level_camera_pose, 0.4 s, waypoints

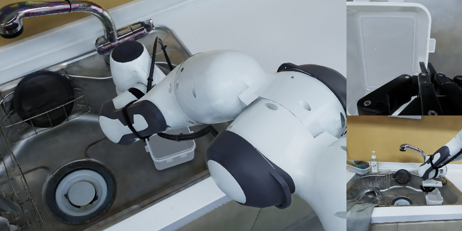R -77 977 635, 6 100 3, -95 6 -32, 5. Camera 1153, 0 81 59, 100 0 0
R481744409506600503405506468005

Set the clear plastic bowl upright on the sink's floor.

R479745409504600503405505470000
